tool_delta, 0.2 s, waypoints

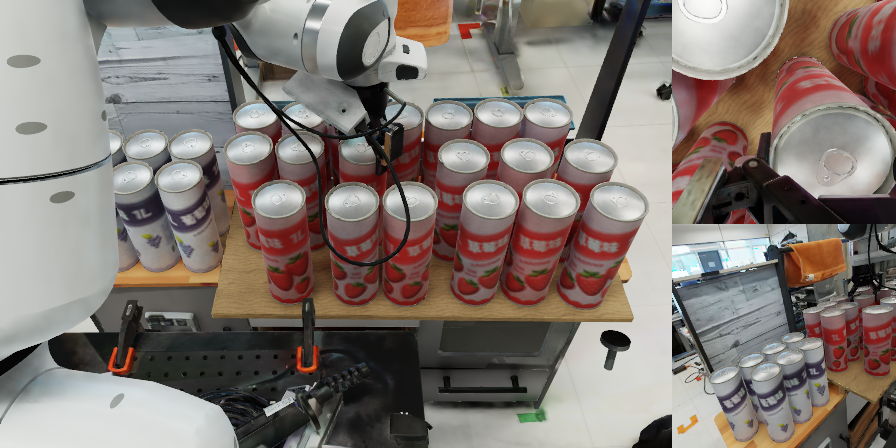R 18 655 721, -1 100 -1, -70 0 72, 79. Camera 908, -3 75 67, 100 4 0

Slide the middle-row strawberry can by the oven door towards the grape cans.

R506511499500499503492
